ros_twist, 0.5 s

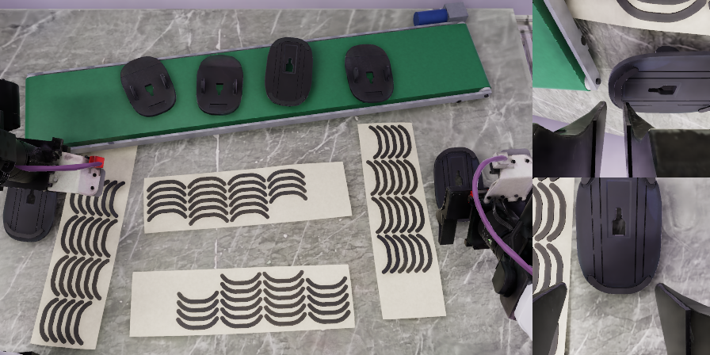R 303 -347 46, 79 9 -61, 11 -99 -1, 86. L 347 370 68, 30 -3 -95, -95 8 -30, 16. Camera 2 -5 863, 39 -1 -92, 3 -100 2

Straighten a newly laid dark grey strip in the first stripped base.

right_twist: {linear: {x: -0.001, y: 0.001, z: -0.005}, angular: {x: 0.00, y: 0.00, z: 0.01}}
right_gripper: {position: 0.086}
left_twist: {linear: {x: 0.001, y: 0.000, z: -0.001}, angular: {x: 0.00, y: 0.00, z: 0.00}}
left_gripper: {position: 0.016}
